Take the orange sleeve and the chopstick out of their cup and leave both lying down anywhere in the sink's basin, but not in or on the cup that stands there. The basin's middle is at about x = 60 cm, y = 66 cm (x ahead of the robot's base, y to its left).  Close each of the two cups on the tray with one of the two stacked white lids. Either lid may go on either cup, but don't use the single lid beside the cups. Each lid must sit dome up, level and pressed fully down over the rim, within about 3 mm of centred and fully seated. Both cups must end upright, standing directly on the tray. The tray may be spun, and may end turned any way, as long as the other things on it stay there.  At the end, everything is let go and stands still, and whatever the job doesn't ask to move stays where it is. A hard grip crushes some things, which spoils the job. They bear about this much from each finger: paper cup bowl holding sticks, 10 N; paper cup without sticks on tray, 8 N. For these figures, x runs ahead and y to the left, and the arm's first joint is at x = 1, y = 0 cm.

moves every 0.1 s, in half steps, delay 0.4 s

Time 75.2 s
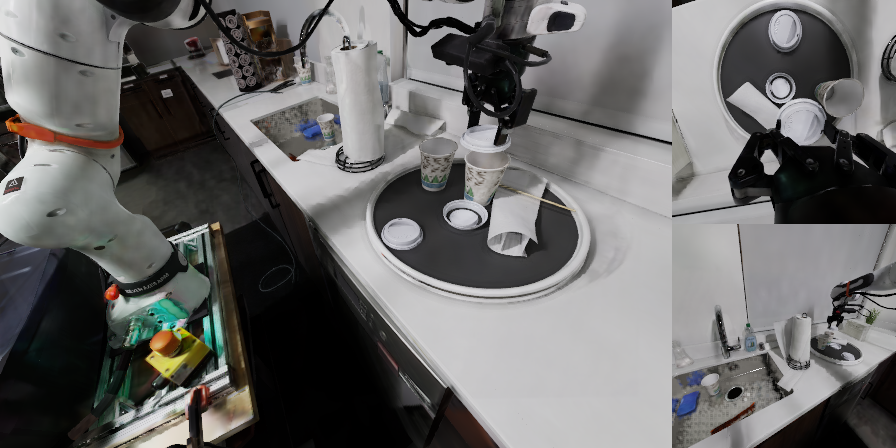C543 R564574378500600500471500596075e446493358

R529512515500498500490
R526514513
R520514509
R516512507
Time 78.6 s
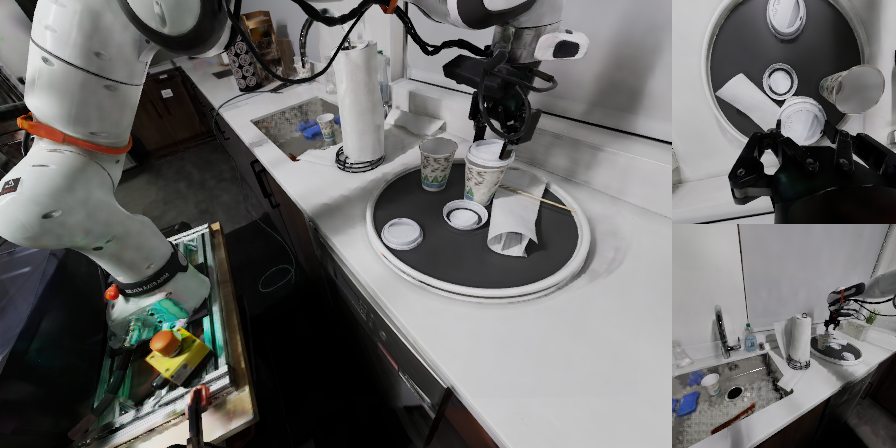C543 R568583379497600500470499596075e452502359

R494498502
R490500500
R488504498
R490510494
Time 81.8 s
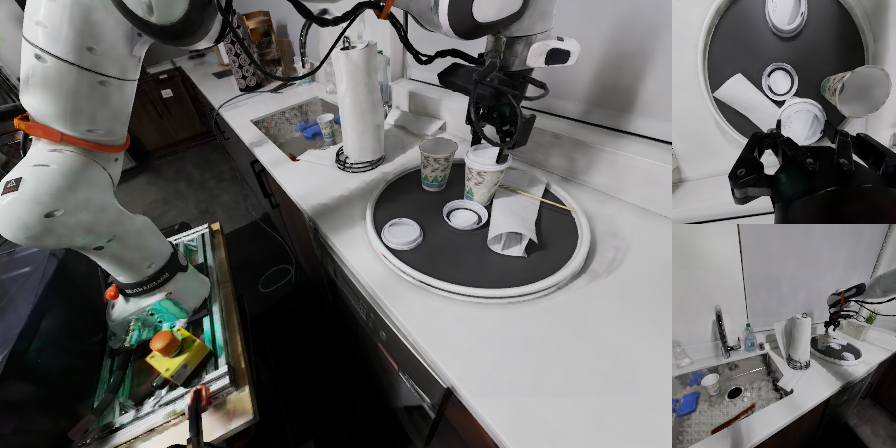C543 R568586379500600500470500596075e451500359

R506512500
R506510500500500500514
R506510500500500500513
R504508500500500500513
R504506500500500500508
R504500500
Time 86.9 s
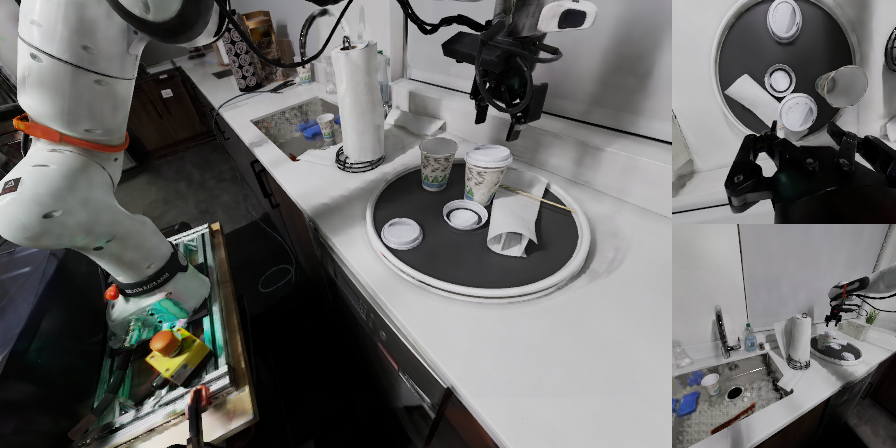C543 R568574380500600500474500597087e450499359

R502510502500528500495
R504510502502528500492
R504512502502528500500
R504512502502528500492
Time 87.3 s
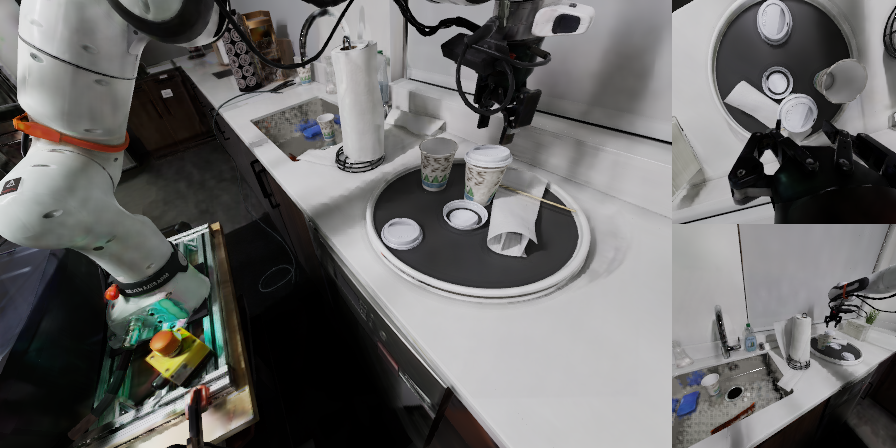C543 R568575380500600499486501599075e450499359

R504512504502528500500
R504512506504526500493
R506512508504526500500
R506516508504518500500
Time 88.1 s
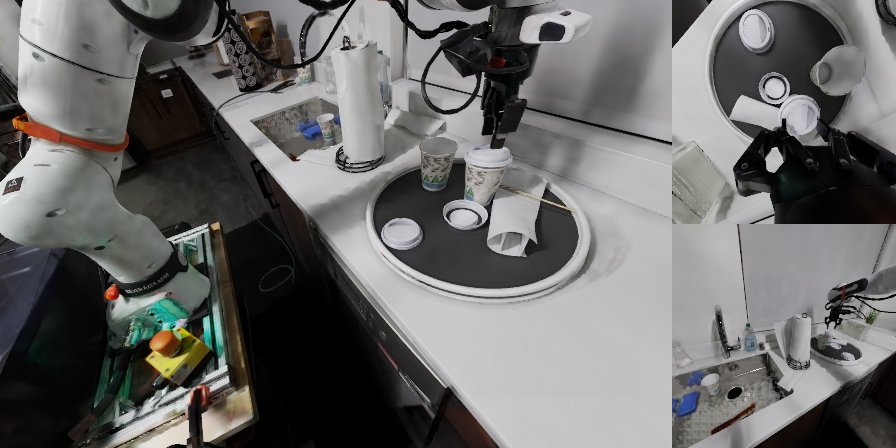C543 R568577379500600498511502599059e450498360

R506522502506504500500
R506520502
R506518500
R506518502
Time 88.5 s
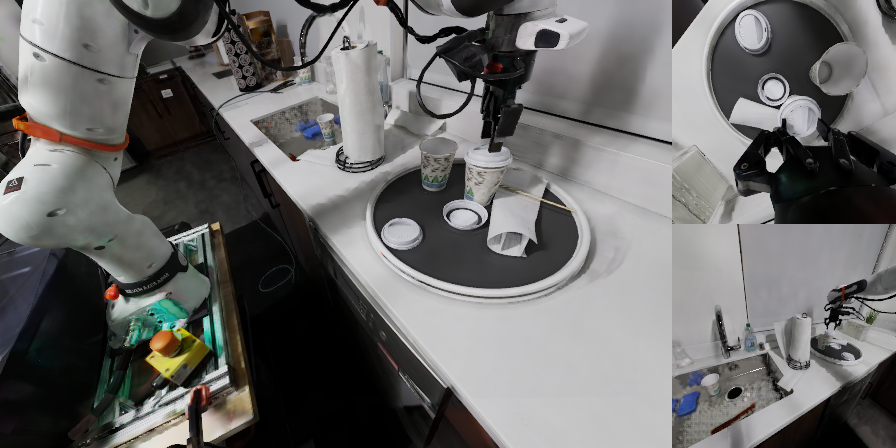C543 R568579379500600498514502599059e450498360

R506518504
R508516506
R508516506
R508516506
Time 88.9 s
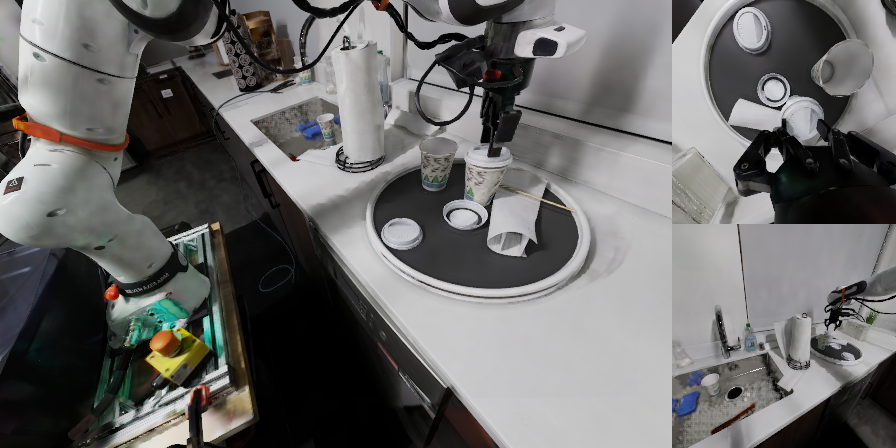C543 R568582379500600498514502599059e450498360

R508518506
R508518508
R508518508
R508518508
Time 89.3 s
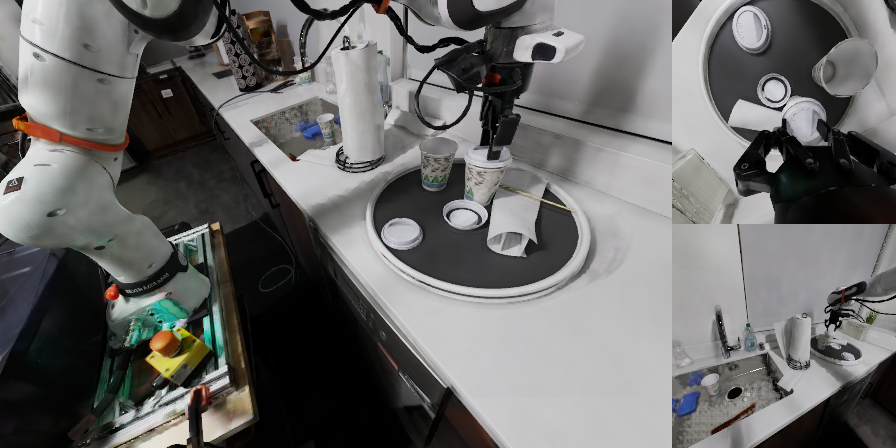C543 R567583378500600498515502599059e450499360

R508516508
R508516508
R508516508
R508516508
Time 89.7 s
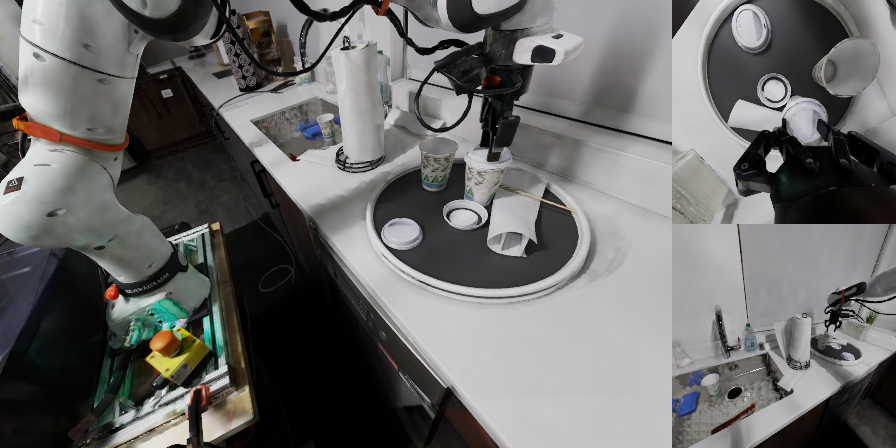C543 R568583378501600498515502599059e450499360

R506516506
R506514506
R506512504
R506506500
R504506500
R504506500
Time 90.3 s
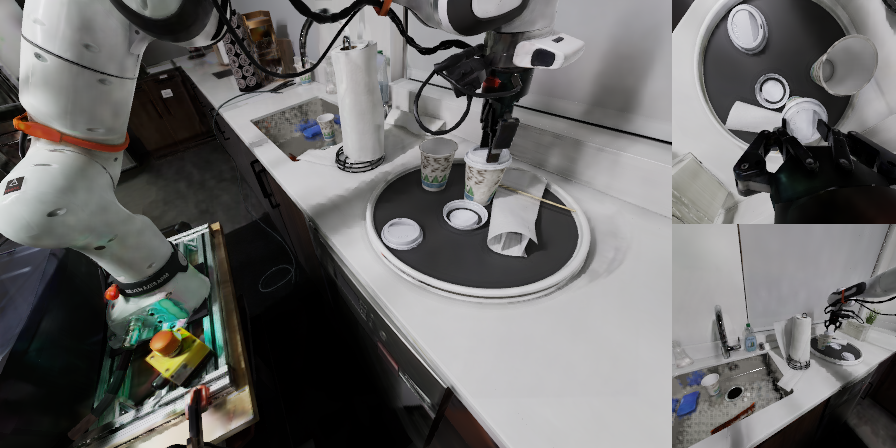C543 R568584379500600500516500599059e450499360

R502506498
R500506498
R500506498
R500506498
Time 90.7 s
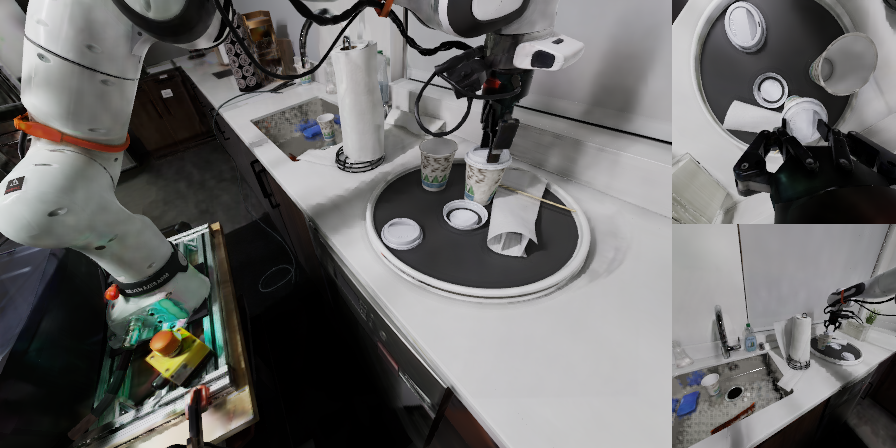C543 R568585379501600501516499599059e450500360

R500506498
R500506498
R500506498
R498504498
R498500498
R498498498
R498496498
R498494498
R498490498
R498484498
R498478498
R496472498498488502506
R496468498498478502506
R494458496498466504513
R494450496498458504508
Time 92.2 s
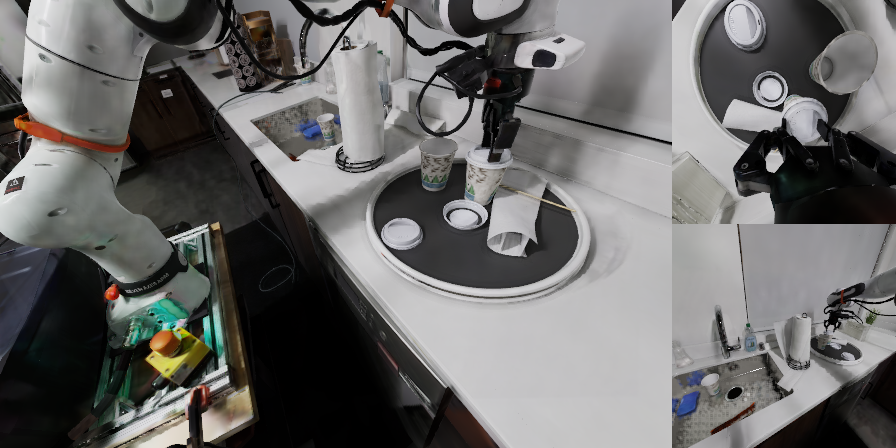C543 R569585380501600501516499599059e450500361

R492444494498452504515
R494440492498448502508
R492442488498452502514
R491444484498454502506
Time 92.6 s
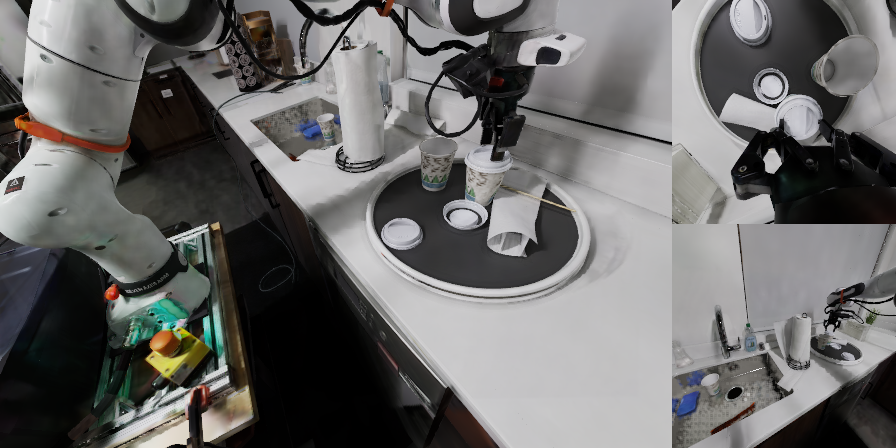C543 R569584380501600501505499600070e451500361

R489450484498470504506
R487456483496482504500
R487458483496490504500
R487462483496494502500
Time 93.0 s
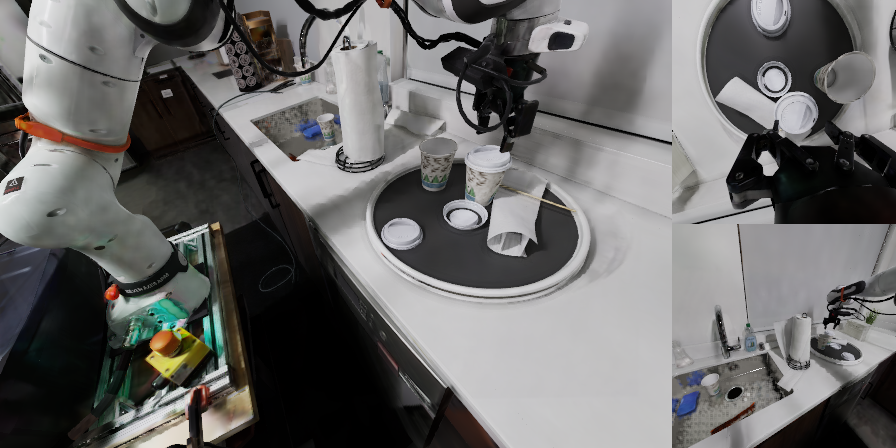C543 R570580381502600501481499598085e451500360

R489464484
R489464484
R489466486
R488474492
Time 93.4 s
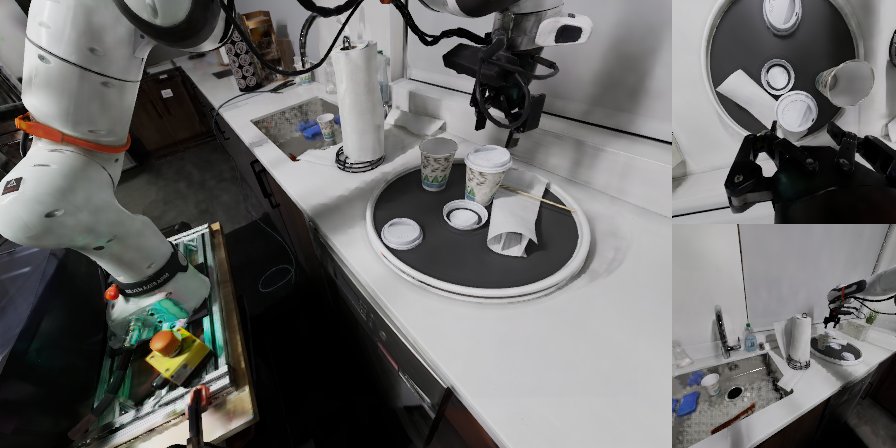C543 R570579381501600502472499596088e451500359

R490484496
R494496500
R496506502
R496510502
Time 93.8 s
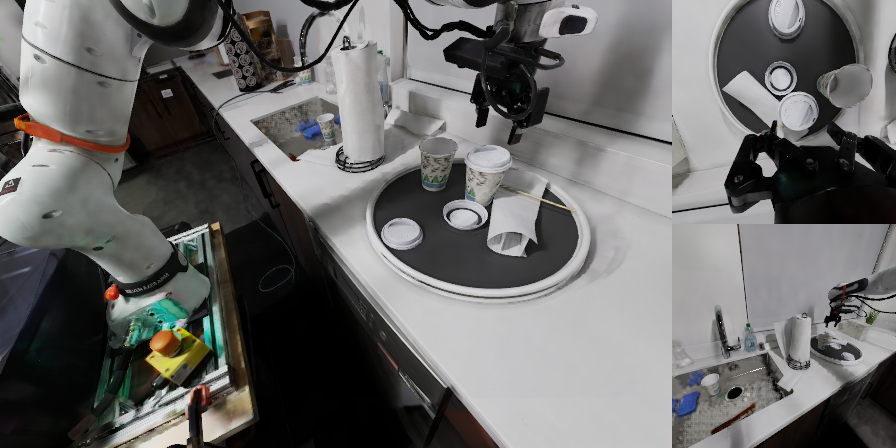C543 R569576380501600500470500596088e451500359

R498510500
R500508498
R502504500
hold
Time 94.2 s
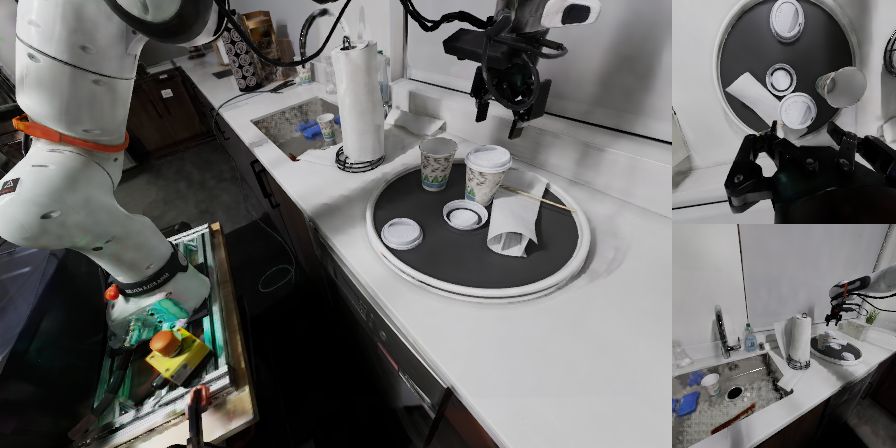C543 R569573379500600500470500595088e450498358

hold
hold
hold
hold
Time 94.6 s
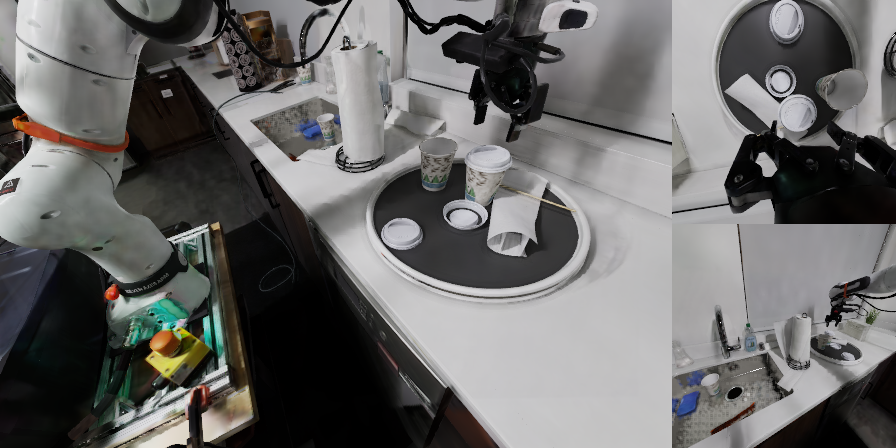C543 R568574379500600500470500595088e450498358

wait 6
R472502487
R445504476500504500500
R417504465
R396500458
R386496458500504502500
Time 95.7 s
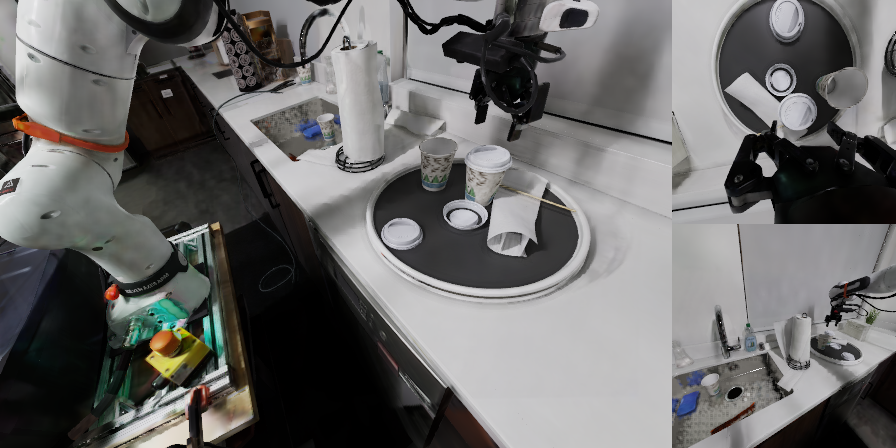C543 R568574379500600500470500595088e450498358

R382500457
R380506457502504502500
R383512460
R387522460500504500500
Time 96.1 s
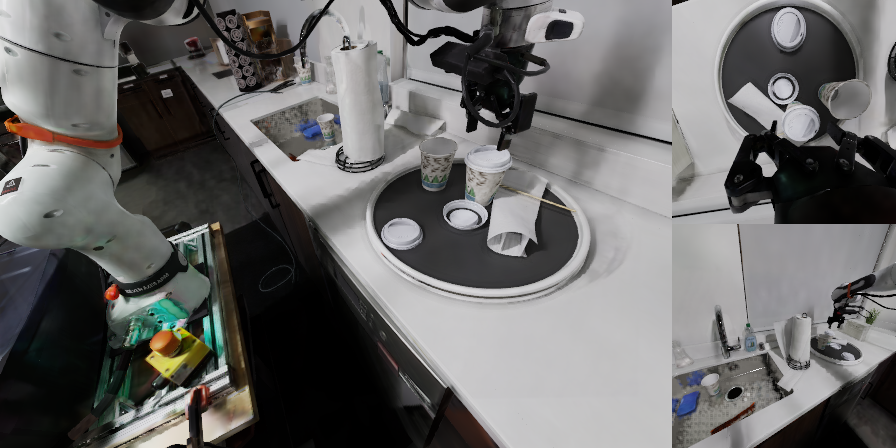C543 R561576375501600500472501596088e444490357

R393530462
R399536464500504498500
R407544466
R415550469
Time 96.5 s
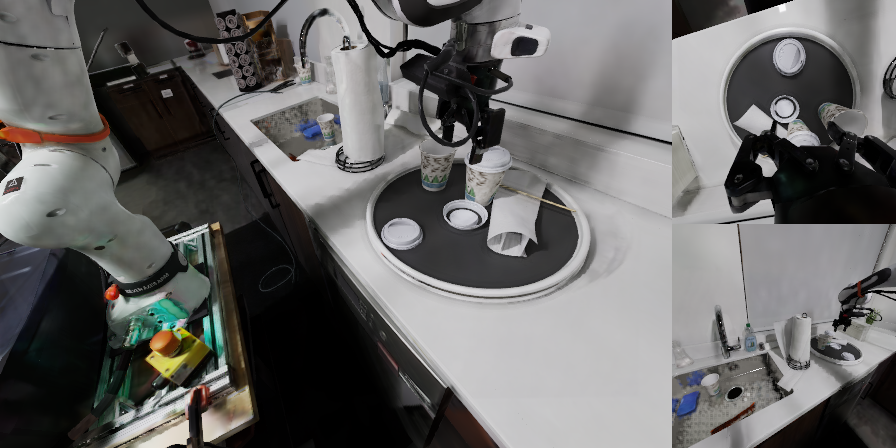C543 R547578369499600500473500596088e433480353

R423552471
R445534480
R457530482
R469524485
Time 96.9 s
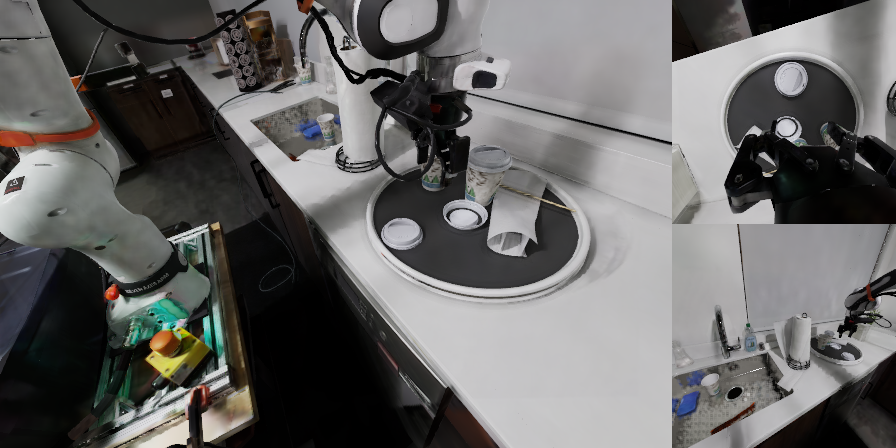C543 R534585364499600500474500597088e425474350

R473524485
R479522485
R482518487
R490506490
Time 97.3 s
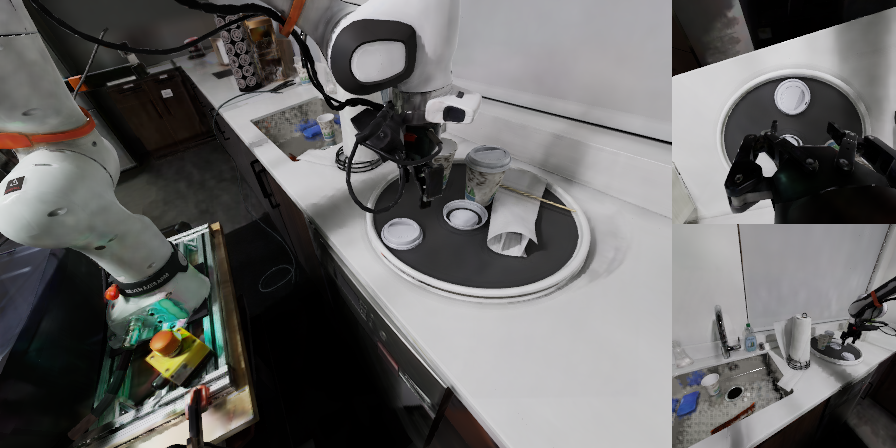C543 R525594361499600500475500597088e421472348

R494502492
R496500492
R496500492
R496502492
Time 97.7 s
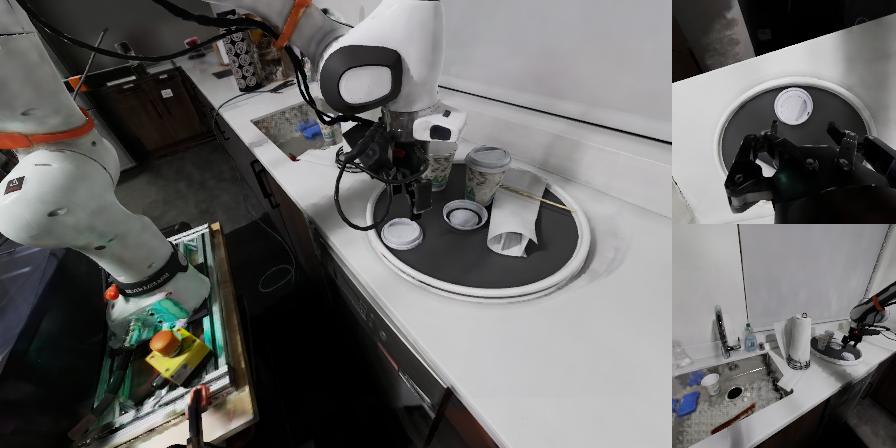C543 R521599359499600500475500597088e421472348

R496502492
R500500492
R502496492
R506492494
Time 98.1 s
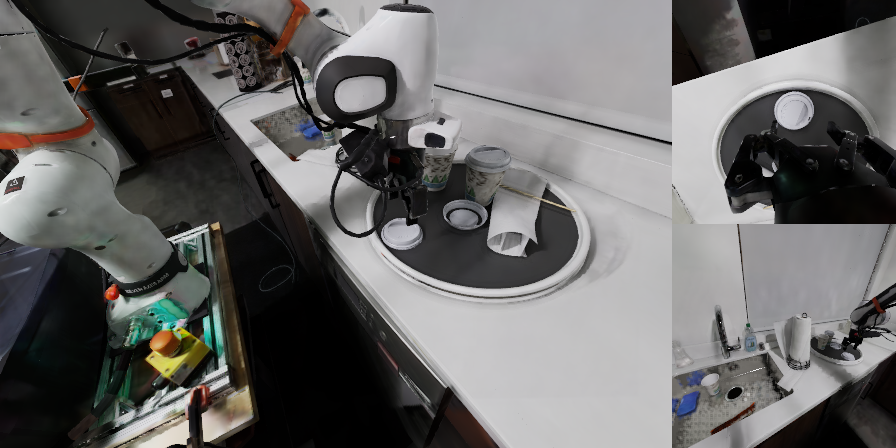C543 R520601359499600500475500597088e421472348

R508488494
R508488494
R508486494
R508486494
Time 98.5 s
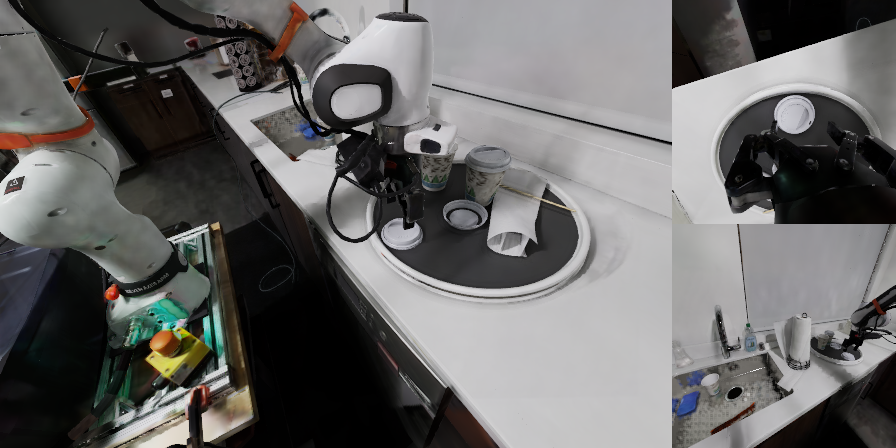C543 R518603358499600499475500597088e421472348

R508488494
R506490496
R504494498
hold
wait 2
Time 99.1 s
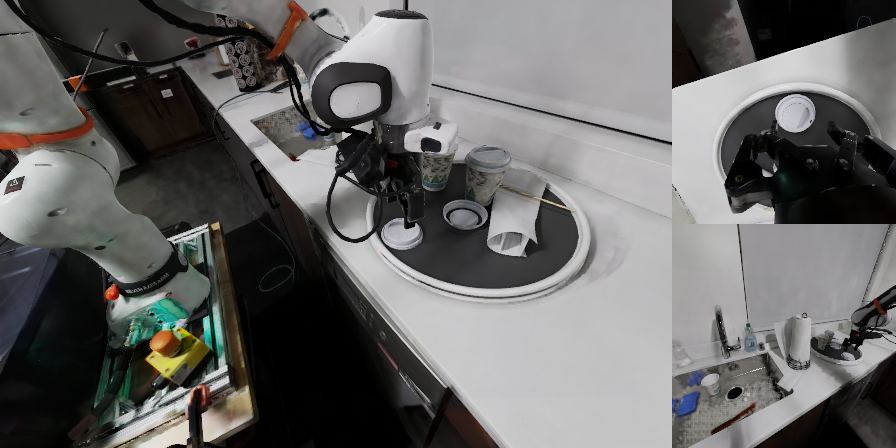C543 R519603358500600500476500597088e420472347

hold
R502524496
R502546494
R502560494
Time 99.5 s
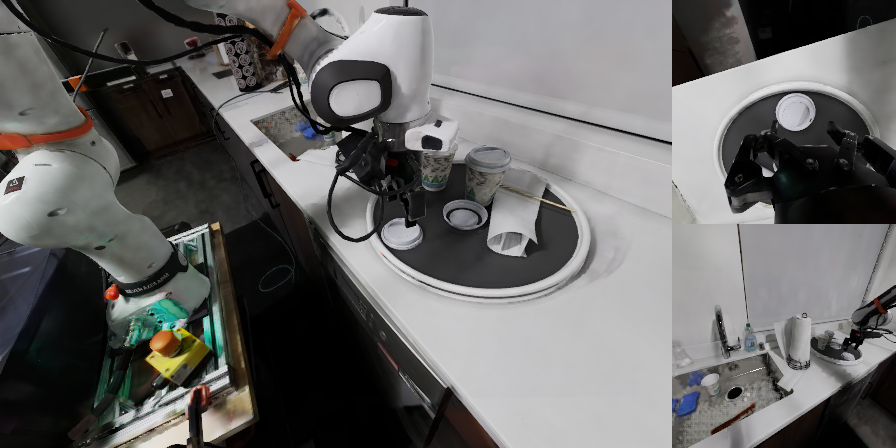C543 R519602358501600500475500597088e420471347

R502572496
R504570502
R504564508
R506546510
R506532510
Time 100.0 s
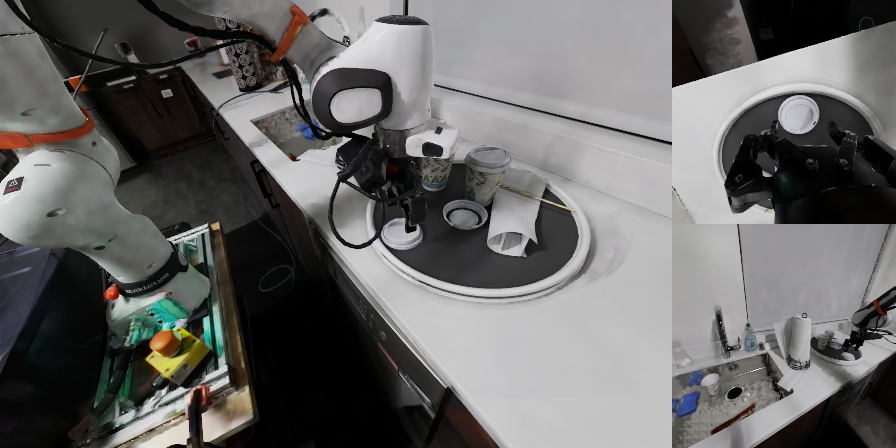C543 R519605356500600499474501597088e422472348

R506520510
R506514510
R506512510
R506512510
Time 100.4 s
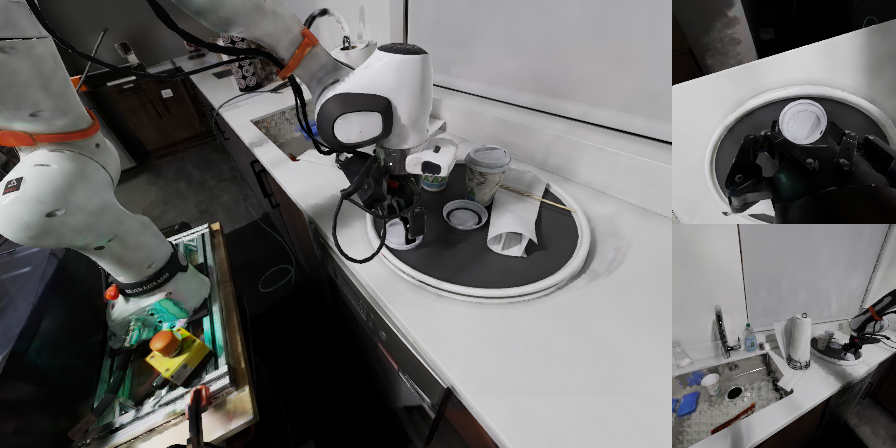C543 R518612355500600498474502597088e426475349

R504512508
R504510504
R502506502
hold
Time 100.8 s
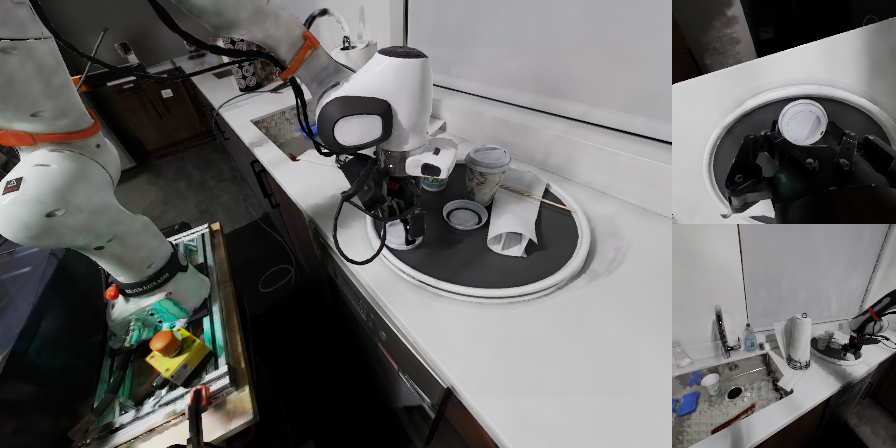C543 R519613356500600499474501597088e426475349

R502498500500500500460
R502498500500500500460
R502498500500500500460
R500498500500500500460
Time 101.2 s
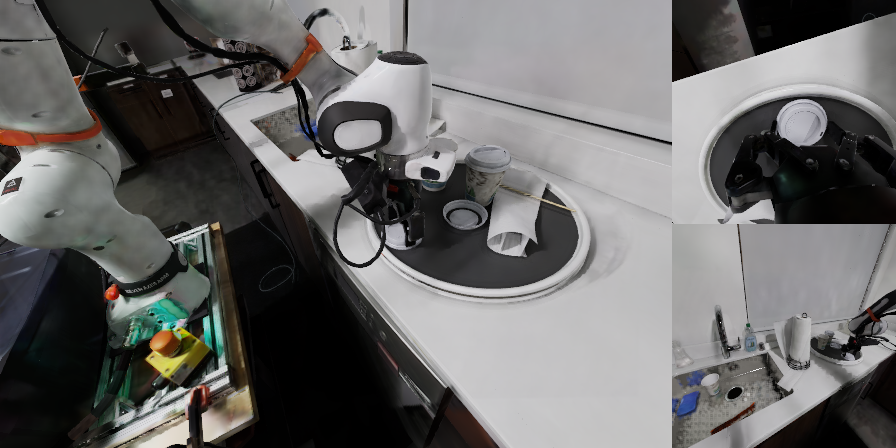C543 R519614357500600500475500597088e427476350

R500500500500500502460
R500500500500500502460
hold
hold
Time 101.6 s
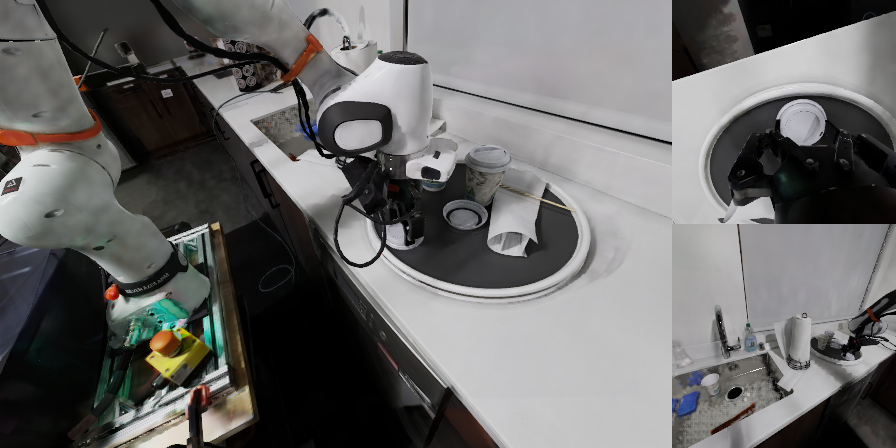C543 R519614357501600500475500597077e427476350

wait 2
R498490500
R498478500
R498452500
R496426500500498500490
R498390506500496500490
R498362508
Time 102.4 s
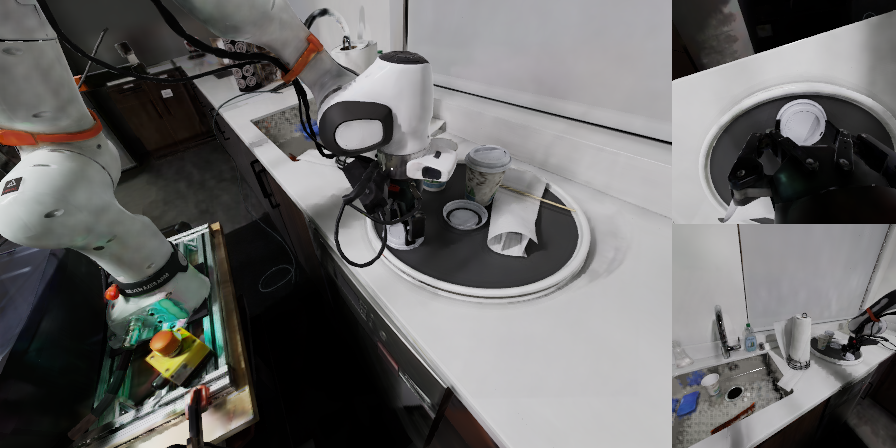C543 R520614357500600500475500597077e427476350

R501344514498492500490
R503340518496492500490
R517356539494492500490
R528374557494494500490
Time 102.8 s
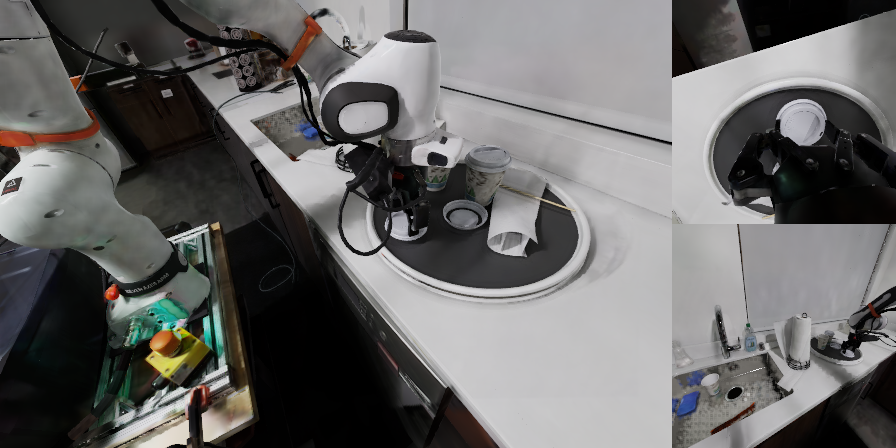C543 R521606358500600501474499597077e424474349

R539412570492496500490
R545446572492498500490
R546472564490500502490
R554494562490500502490
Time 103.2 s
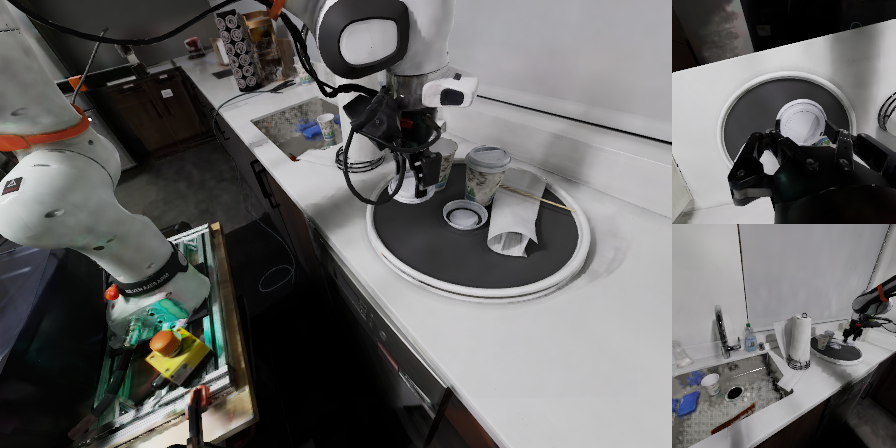C543 R525584363500600504469497595077e417470346

R560504564490502502490
R558508562490504502490
R560510566492504502490
R559510568492504502490
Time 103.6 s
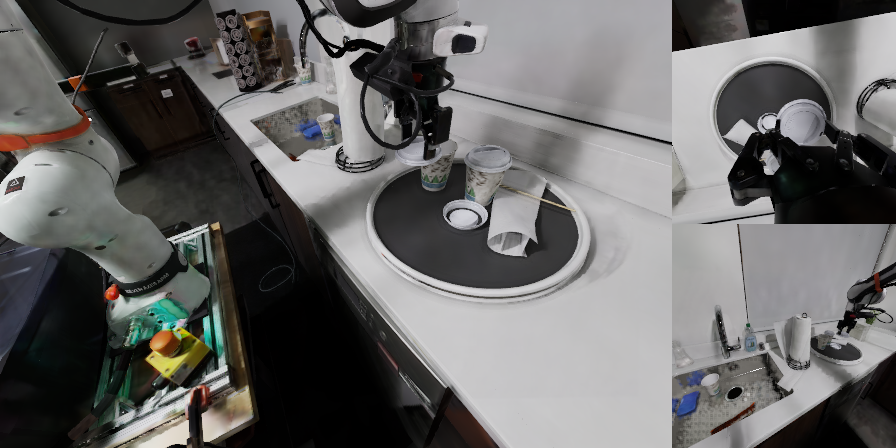C543 R530574375501600504465496594077e418471348

R556508566494504502490
R540506548494504502490
R536504541494506500490
R531502537496506500490
